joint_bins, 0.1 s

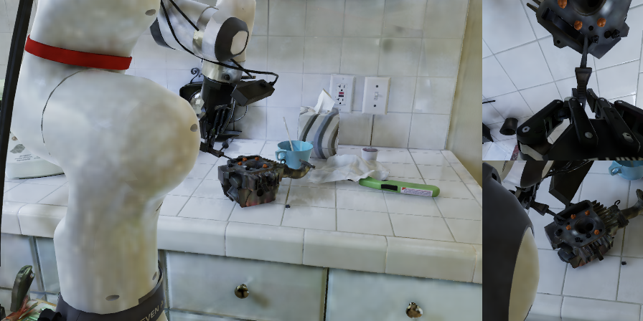R joints -23 11 30 -129 13 143 -84, 545 108 114, 5 26 -97, -98 17 0, 21. Camera -369 -282 429, 89 30 -34, 32 -95 0

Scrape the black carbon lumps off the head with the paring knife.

127 126 129 125 130 129 127 0
